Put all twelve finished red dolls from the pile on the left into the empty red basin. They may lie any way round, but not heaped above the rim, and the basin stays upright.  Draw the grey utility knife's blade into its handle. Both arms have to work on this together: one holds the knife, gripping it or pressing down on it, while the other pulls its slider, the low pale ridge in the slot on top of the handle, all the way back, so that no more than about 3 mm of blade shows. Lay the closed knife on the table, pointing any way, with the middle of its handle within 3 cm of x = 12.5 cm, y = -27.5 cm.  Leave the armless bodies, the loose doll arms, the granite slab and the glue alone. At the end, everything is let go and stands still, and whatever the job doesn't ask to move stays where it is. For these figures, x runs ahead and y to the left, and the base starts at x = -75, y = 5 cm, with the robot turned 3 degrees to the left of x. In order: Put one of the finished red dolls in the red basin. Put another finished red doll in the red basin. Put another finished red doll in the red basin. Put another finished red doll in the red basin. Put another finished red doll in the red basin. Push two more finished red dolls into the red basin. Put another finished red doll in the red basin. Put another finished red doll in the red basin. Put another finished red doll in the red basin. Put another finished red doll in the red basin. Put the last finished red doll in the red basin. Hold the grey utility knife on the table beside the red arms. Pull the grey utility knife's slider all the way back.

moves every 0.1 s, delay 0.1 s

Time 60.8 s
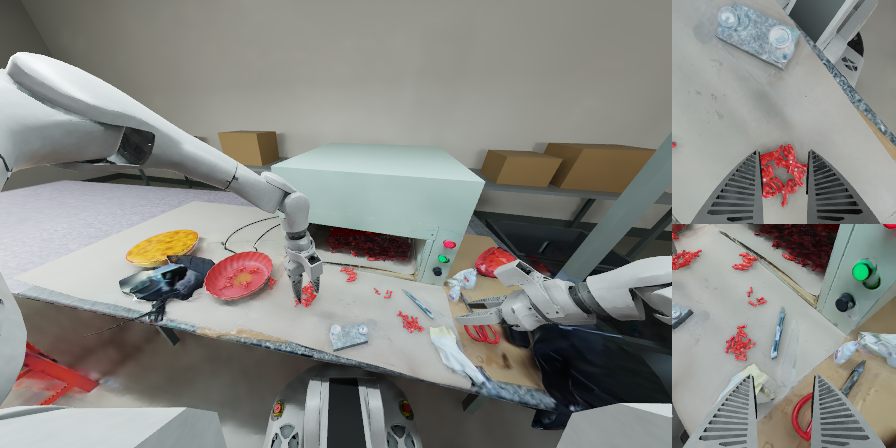C529 R598626341466582547580499560072e623574225 L478635362505600497418502443058e431492316 E500530

L500515498500523502500
L500518498500510501500
L498517500501504501500
L498514500
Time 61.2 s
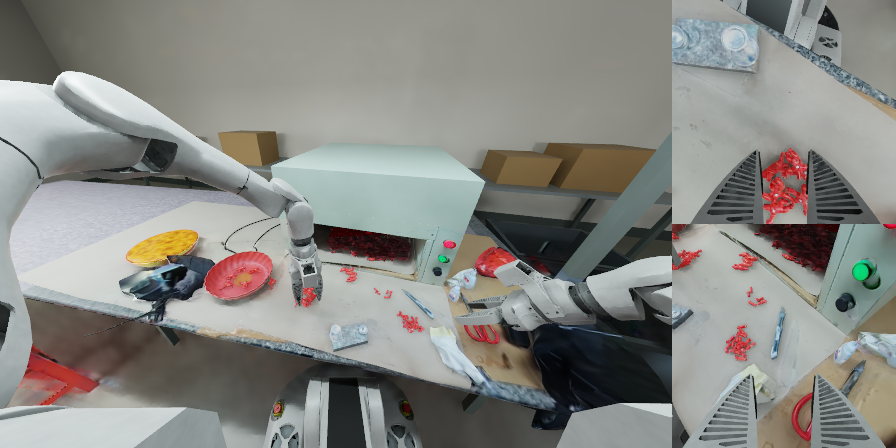C529 R598626341466582547580499560072e623574225 L479640361502600496405501468058e436496319 E500530

L498513502
L498513503
L497508503500500500495
L497503503500500500495
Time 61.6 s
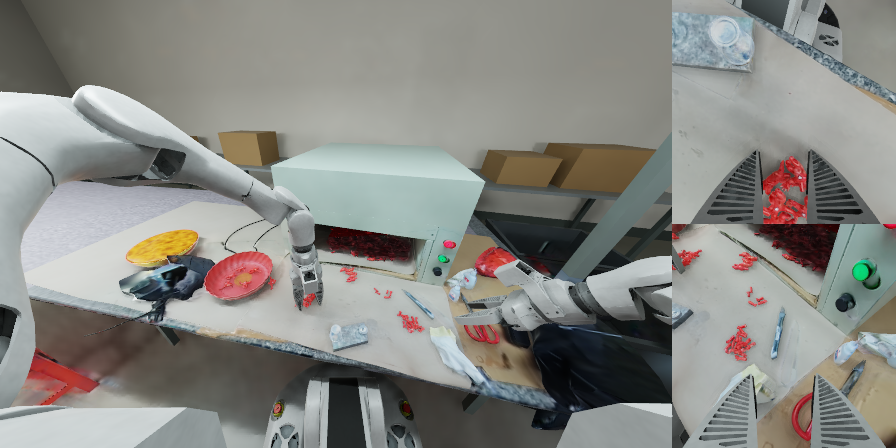C529 R598626341466582547580499560072e623574225 L480645361502600496405501468057e437499320 E500530

L498500502501500501491
L498500502501500501491
L498499502500501500491
L498499503500501500491
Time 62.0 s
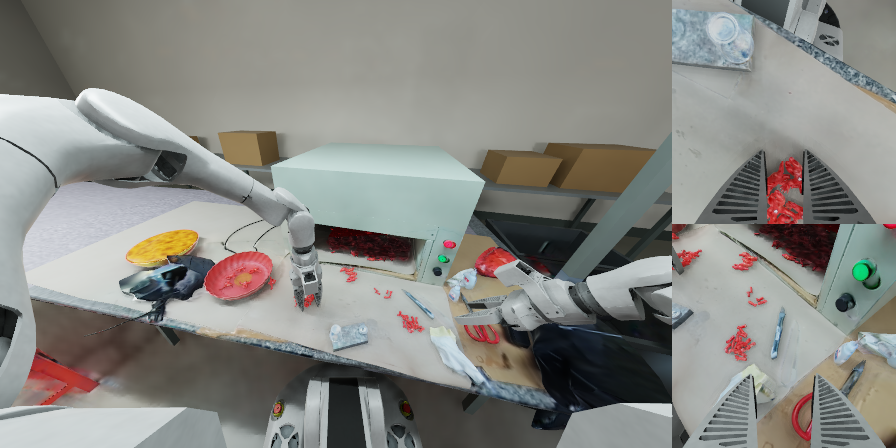C529 R598626341466582547580499560072e623574225 L479646361502600496405501468044e437499321 E500530

L498500502501500501491
L499500500500500501491
L500500500500500500491
L500499500500500500491
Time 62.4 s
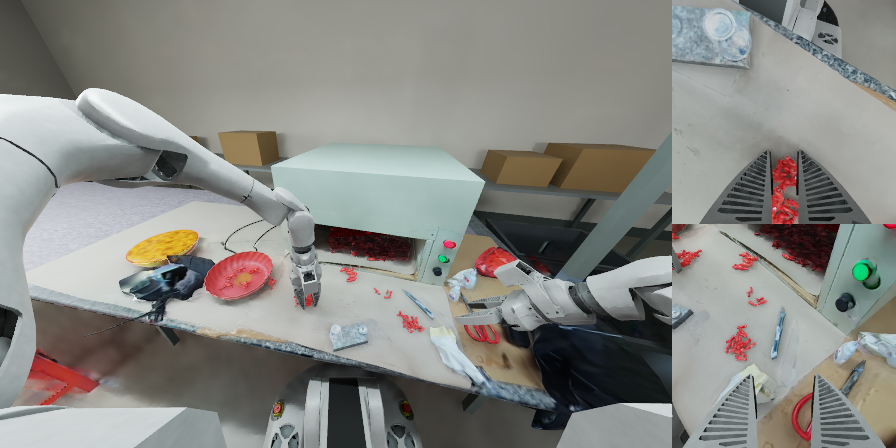C529 R598626341466582547580499560072e623574225 L479646361501600497405500468029e437499321 E500530

L501499500500500500491
L500500500500500500491
L500500500500500500491
L500500500500500500495
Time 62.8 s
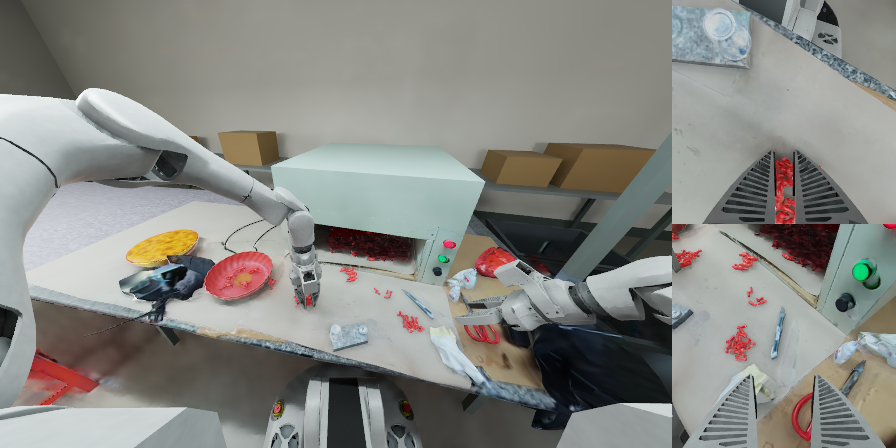C529 R598626341466582547580499560072e623574225 L479646361501600497405500469022e437499321 E500530

L500500500500500500495
L500492500500500500495
L500485500500500500505
L501474499
